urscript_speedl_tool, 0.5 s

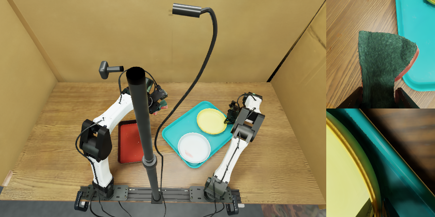R 374 971 568, -43 90 4, 89 43 -12, 6. L -46 795 566, 42 85 32, 58 2 -82, 31. Camera 994, -1 82 57, 100 2 0

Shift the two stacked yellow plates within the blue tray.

speedl(in_tool([0.003, 0.001, -0.003, 0.00, 0.00, 0.00]), a=5) # right
rq_move(188) # right
speedl(in_tool([0.000, 0.000, 0.000, 0.00, 0.00, 0.00]), a=5) # left
rq_move(255) # left
